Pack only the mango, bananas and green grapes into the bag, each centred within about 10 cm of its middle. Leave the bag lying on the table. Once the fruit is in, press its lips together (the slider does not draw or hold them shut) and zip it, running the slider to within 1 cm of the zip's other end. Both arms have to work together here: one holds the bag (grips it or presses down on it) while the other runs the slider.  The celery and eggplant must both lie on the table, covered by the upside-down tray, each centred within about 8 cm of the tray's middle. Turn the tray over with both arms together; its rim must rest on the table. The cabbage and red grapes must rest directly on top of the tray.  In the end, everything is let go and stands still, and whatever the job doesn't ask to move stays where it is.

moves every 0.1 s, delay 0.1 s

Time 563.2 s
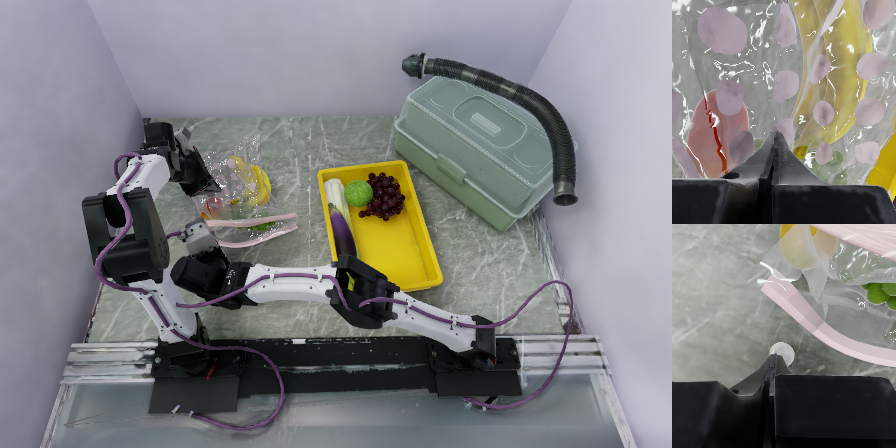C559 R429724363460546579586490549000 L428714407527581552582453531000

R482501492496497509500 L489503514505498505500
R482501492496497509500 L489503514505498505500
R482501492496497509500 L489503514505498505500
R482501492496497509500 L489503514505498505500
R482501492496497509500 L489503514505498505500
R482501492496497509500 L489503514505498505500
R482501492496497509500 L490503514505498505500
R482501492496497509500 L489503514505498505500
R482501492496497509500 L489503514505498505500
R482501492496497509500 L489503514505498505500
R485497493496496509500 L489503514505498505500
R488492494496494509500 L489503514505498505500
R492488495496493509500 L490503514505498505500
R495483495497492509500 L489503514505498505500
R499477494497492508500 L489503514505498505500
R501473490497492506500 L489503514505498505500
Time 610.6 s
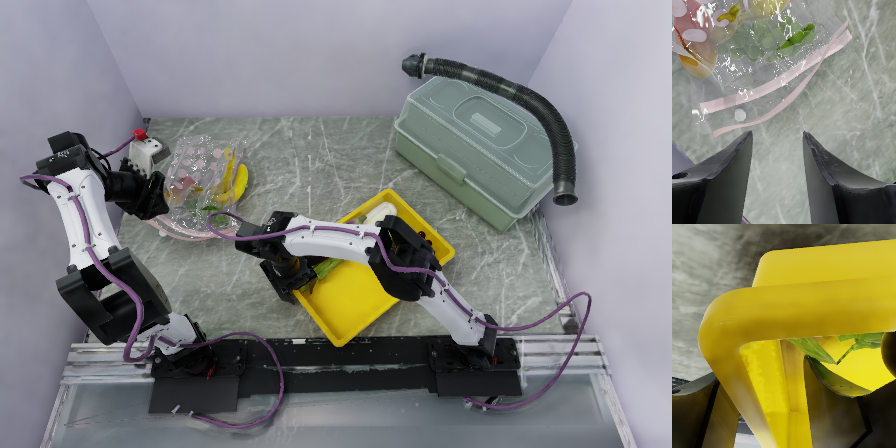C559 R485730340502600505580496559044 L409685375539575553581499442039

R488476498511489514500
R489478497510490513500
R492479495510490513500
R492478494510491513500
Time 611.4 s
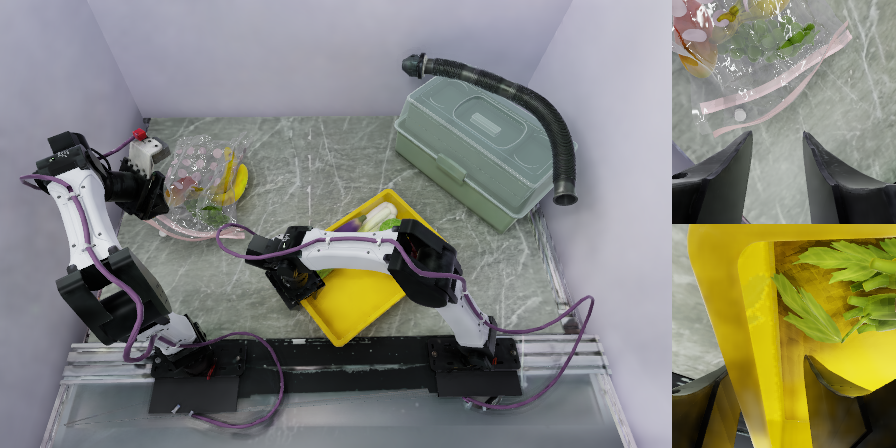C559 R486730338493599512579498562044 L409685375539575553581499442039

R490478499506492508460
R490477499505492508469
R488478498503495509488
R485479499502496509489
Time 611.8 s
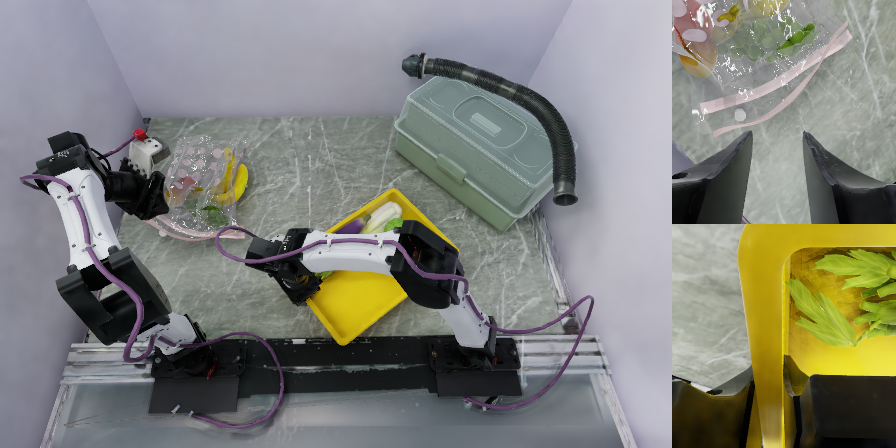C559 R487729338493599516576495564012 L409685375539575553581499442039

R485484500501496509489
R486490500501496507490
R487495500501497506490
R488499501501498504490
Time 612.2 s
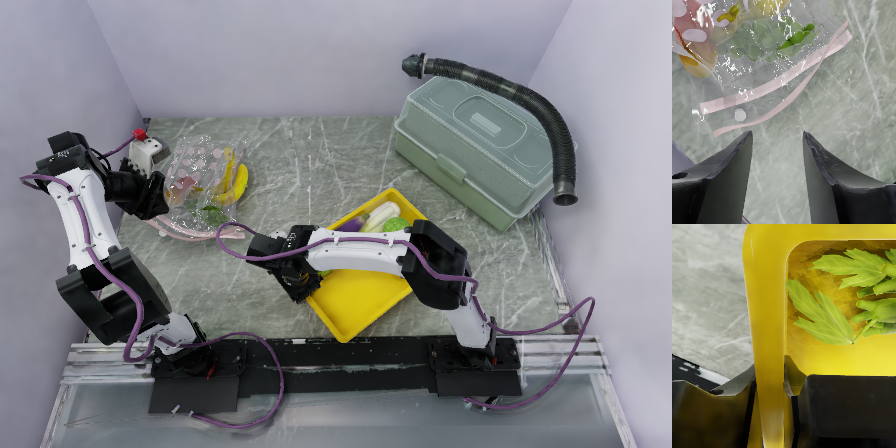C559 R487725338490598517576497565011 L409685375539575553581499442039

R489500501501498504490
R490499502501499504490
R490499503500499504490
R492500502500499503490
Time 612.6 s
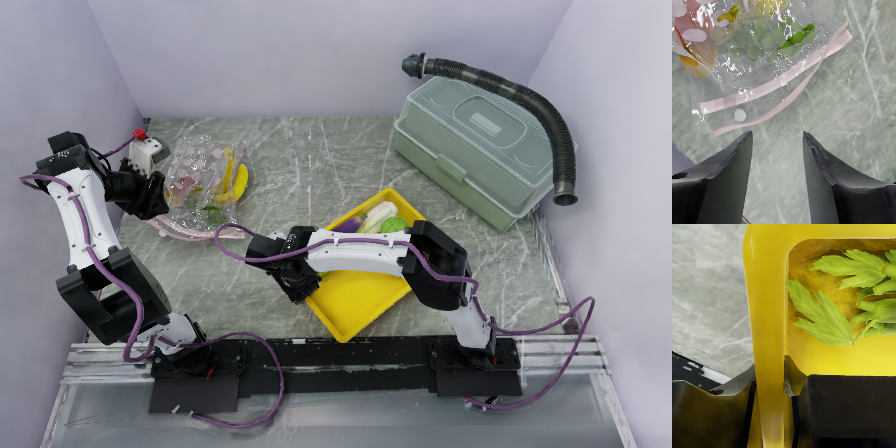C559 R485725338487598517575498566011 L409685375539575553581499442039

R495500501
R497500501
hold
R495499509499504500490
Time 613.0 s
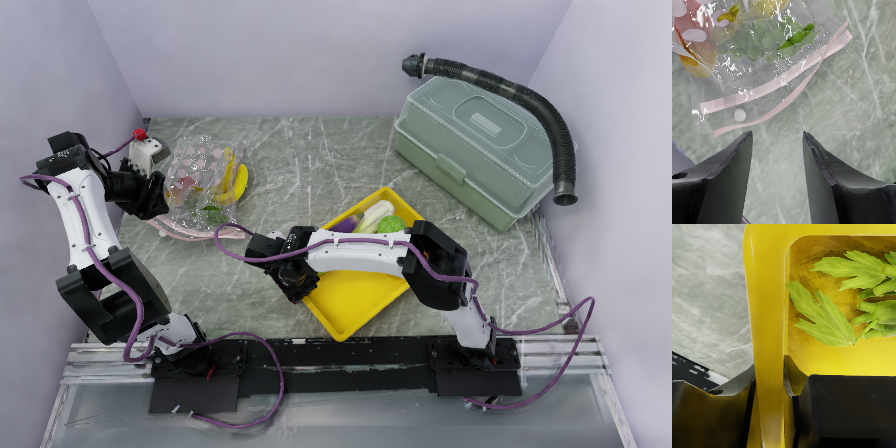C559 R484725338486597517574499567012 L409685375539575553581499442039

R492498518500507500490
R490499526499511500490
R494505531499515497490
R501512532498520493490
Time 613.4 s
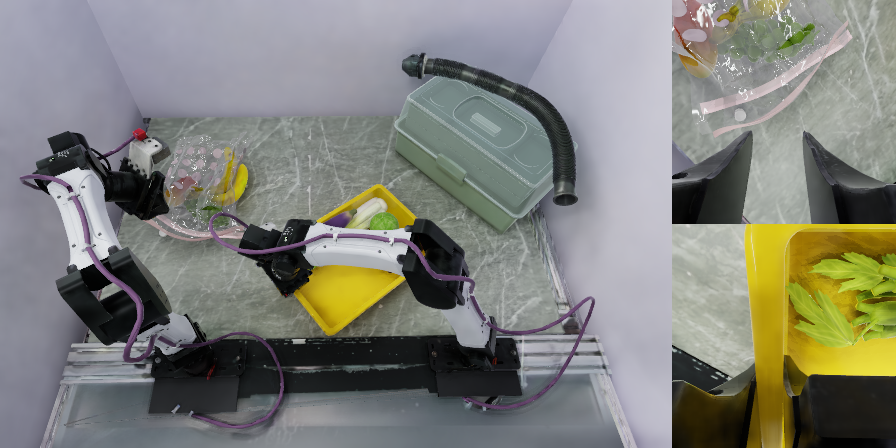C559 R477720343479596519576504564012 L409685375539575553581499442039

R505515530497523491490
R507515528496527491490
R510515526495530491490
R515515518495528491490
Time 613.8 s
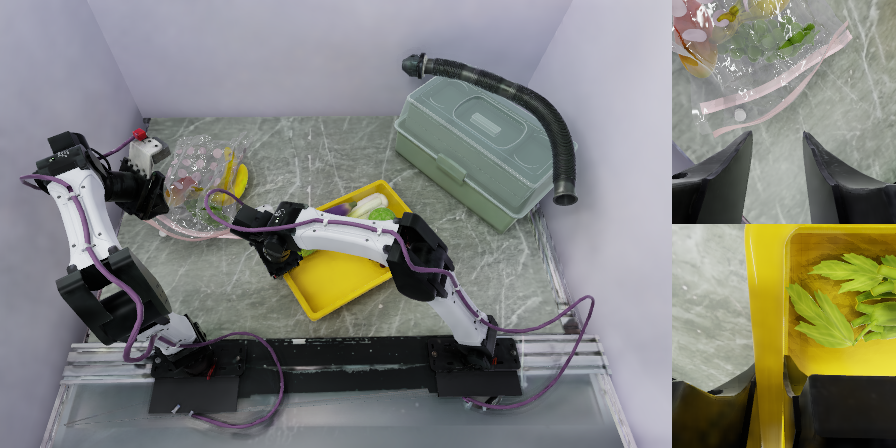C559 R471720353480595523584505554012 L409685375539575553581499442039

R518516515494530491490
R520518510493531490490
R520518509493531490490
R523520508493531490490
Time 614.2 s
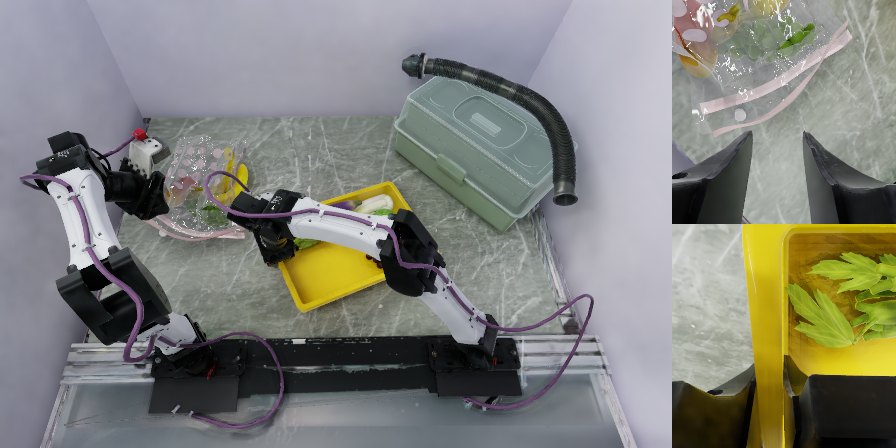C559 R470719358482595525590505544012 L409685375539575553581499442039

R526520506492531490490
R526520505492531490490
R526520504492530490490
R527522503492530490490
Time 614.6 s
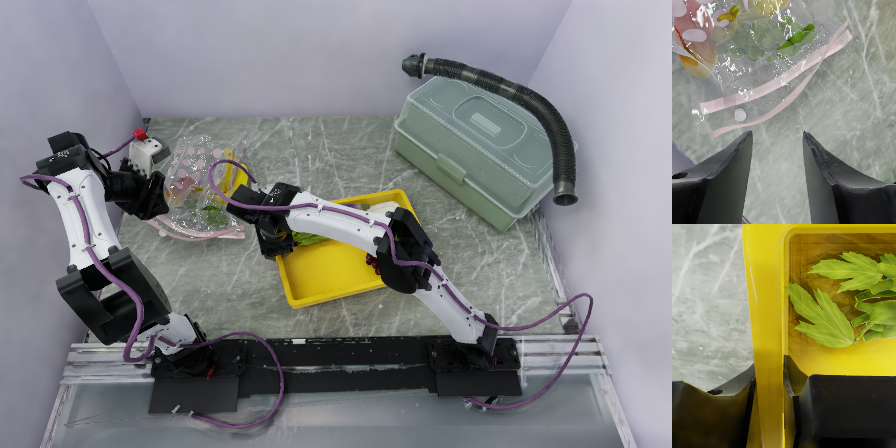C559 R469719362485595527595506531012 L409685375539575553581499442039

R527523502491530490490
R526523499491527490490
R525523497491523490490
R525523493491520490490
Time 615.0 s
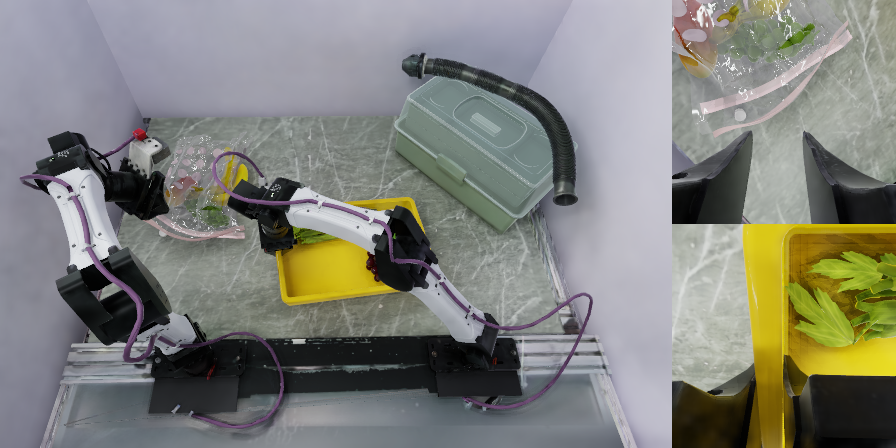C559 R470719365488595529598506520012 L409685375539575553581499442039

R524522492491518490490
R524522492491518490490
R523522492491517491490
R523521491491516491490
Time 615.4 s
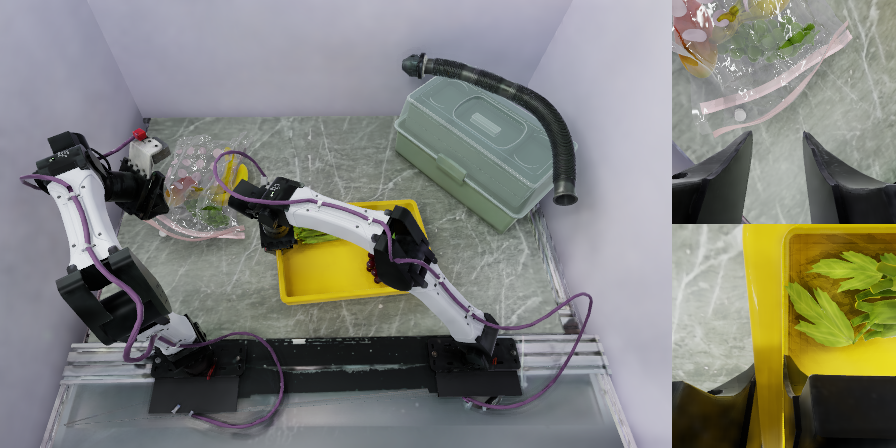C559 R470720365490595529598505518012 L409685375539575553581499442039

R521517489491515492490
R519512488492512493490
R516507487493509494490
R513504487494506496490
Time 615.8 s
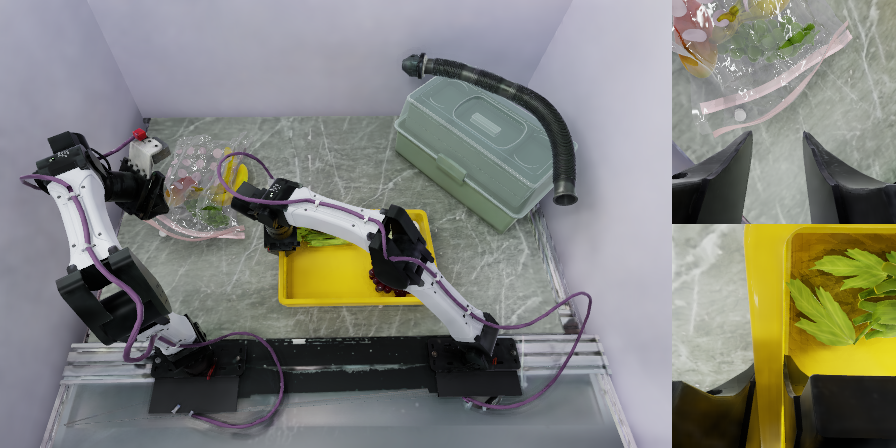C559 R473724366496596527600502508012 L409685375539575553581499442039

R509502489495504497490
R507502492497501498490
R503498495
R501498499
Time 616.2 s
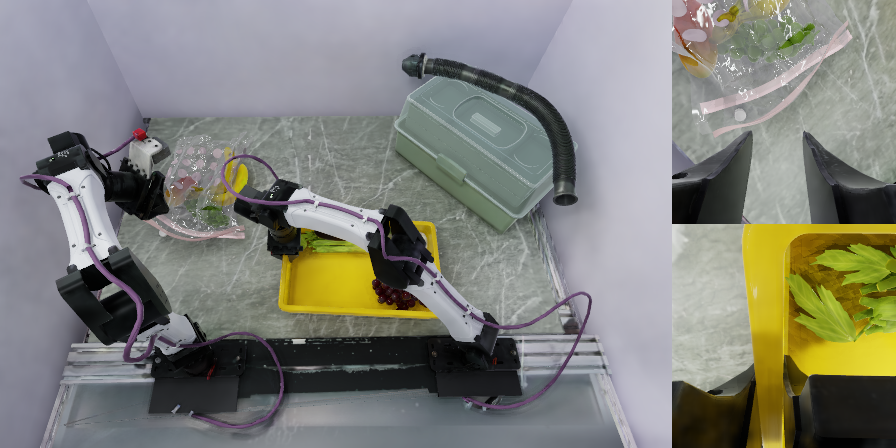C559 R476726363501598522600498501012 L409685375539575553581499442039

R499495501501497500490
R499494502502497500490
R499495502502497500490
R498495502502497501490
R498495503502497501490
R499495503502497501490
R499495503502497500490
R499495503502497500490
R499495503502498500490
R499495503
R499495503
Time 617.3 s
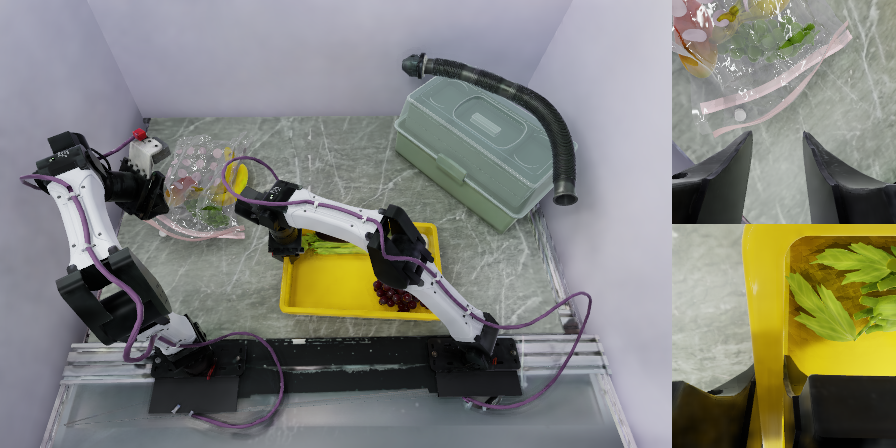C559 R476726362502598521600498501012 L409685375539575553581499442039

R499495504
R499496504
R499497504
R498498504
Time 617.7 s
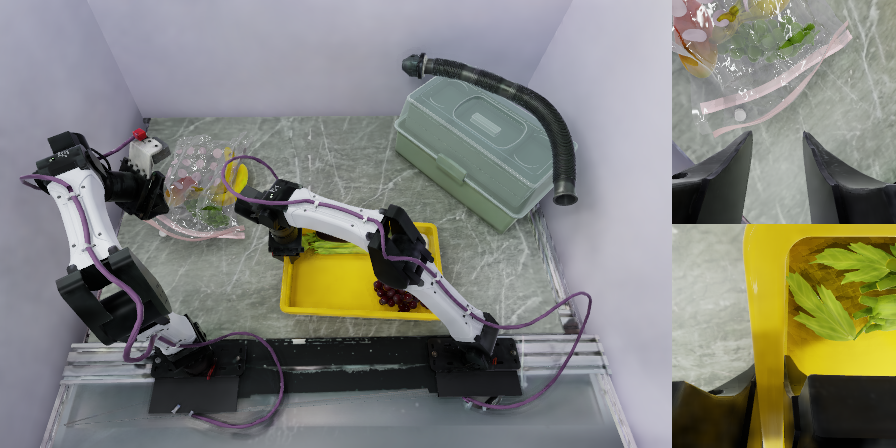C559 R477725362502598521600498502011 L409685375539575553581499442039

R498499504
R498499504502499501524
R497499503502499501524
R497499503502499501522
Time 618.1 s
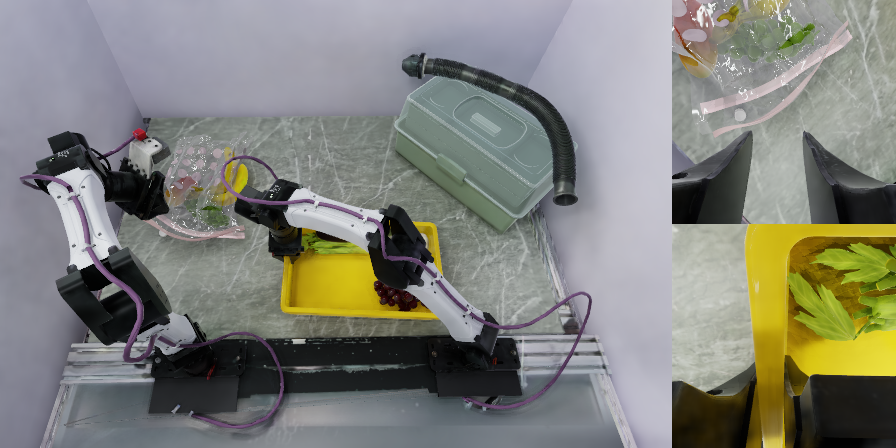C559 R476725362501598521600498504022 L409685375539575553581499442039

hold
R504501500
R505501499500503499500
R505501499500503499500
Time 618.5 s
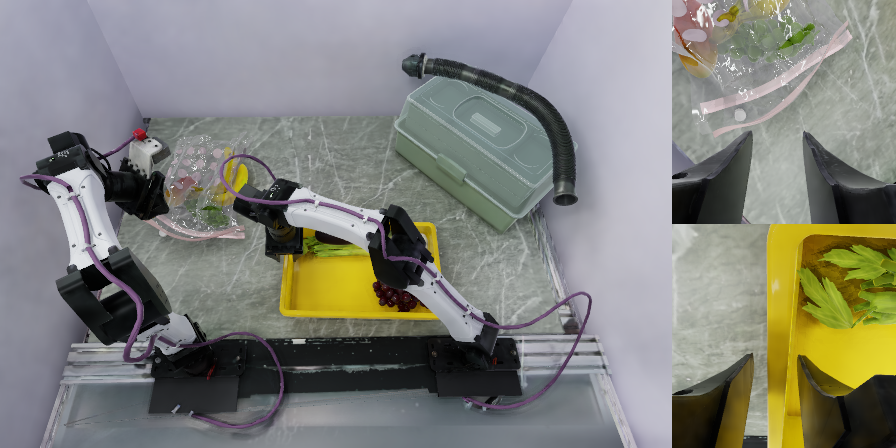C559 R475724363499597522600500506034 L409685375539575553581499442039

R505501499
R505503499499502498500
R505505499499502498500
R505506499499501497500
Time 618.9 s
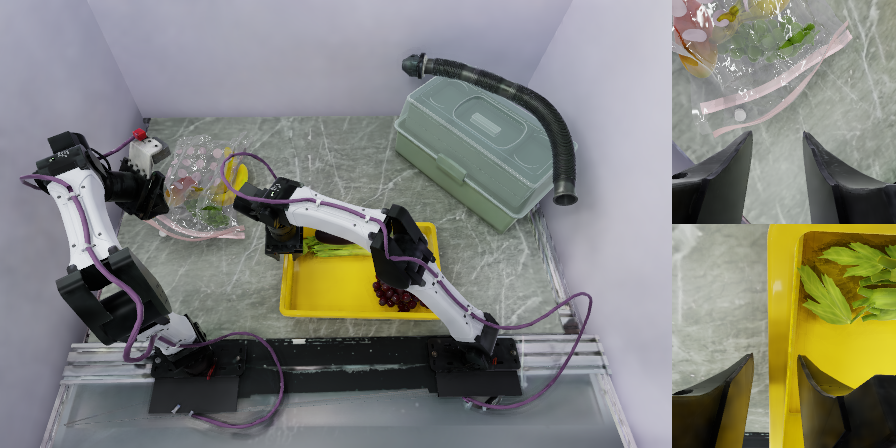C559 R475723363498597523600501504034 L409685375539575553581499442039

R504493497501501497500
R504477496502500498500
R506460496505500498500
R506443495507500500500
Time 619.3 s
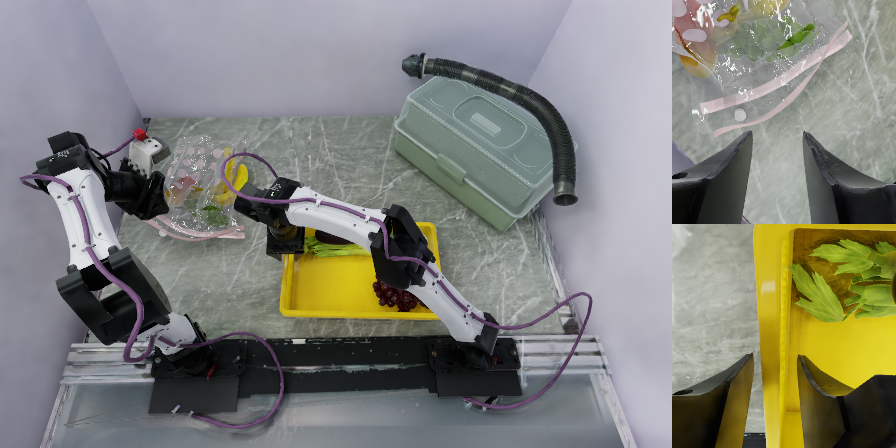C559 R477721363501597523600498503034 L409685375539575553581499442039

R519447494506501501540
R532457493503502501540
R543471494500503500540
R545485498498503499516
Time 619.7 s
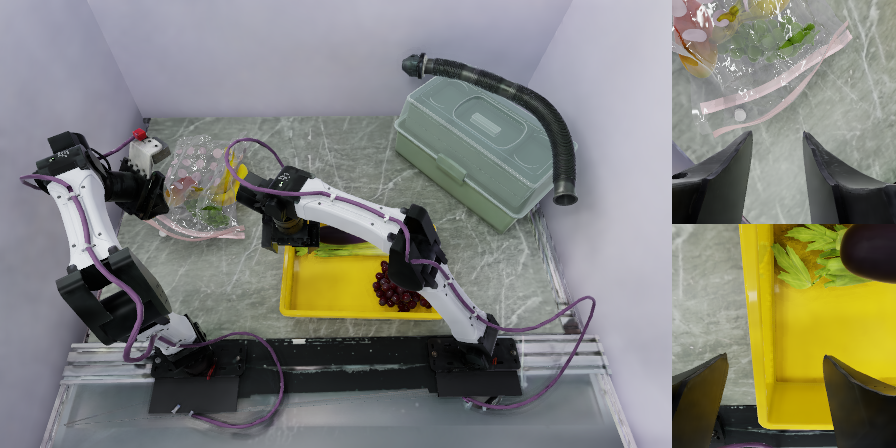C559 R482708361500596527600500502074 L409685375539575553581499442039

R544496503498504500511
R543503505497503500500
R526503503
R523498503498500503500
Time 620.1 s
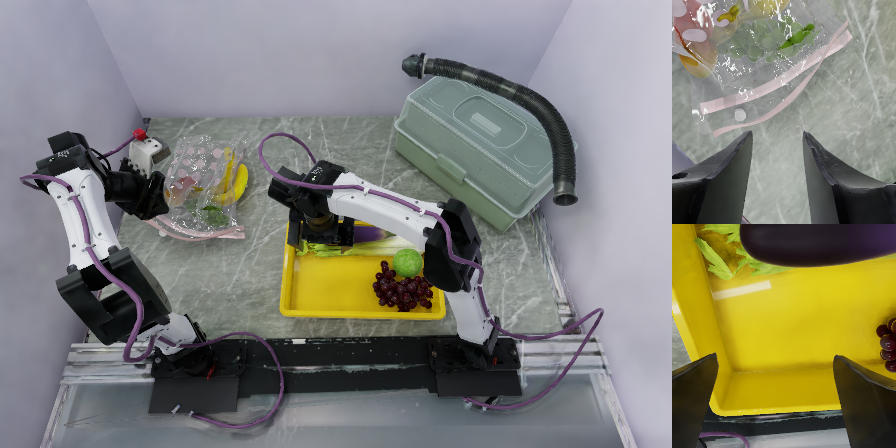C559 R501705361505597525600496494087 L409685375539575553581499442039

R524498501498499504500
R536501499496500503500
R527499500497499503500
R526497502497499503500
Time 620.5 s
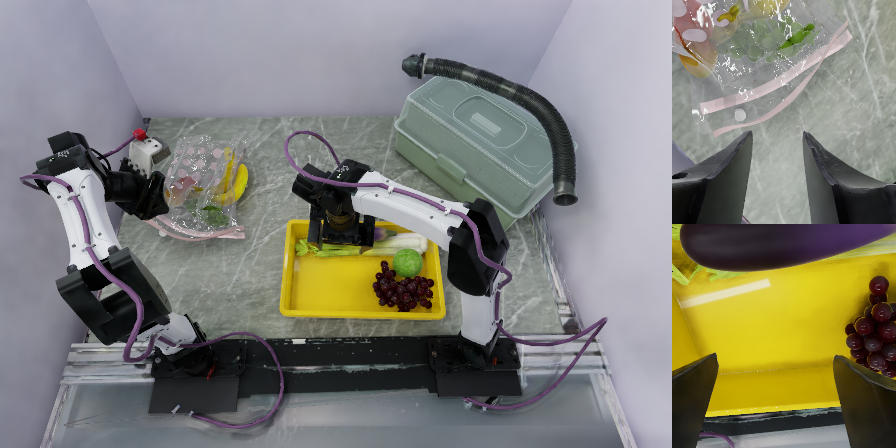C559 R510705361505597524600497491087 L409685375539575553581499442039

R526499501497499503500
R535503498495499502500
R527502499496499502500
R527500500496499502500
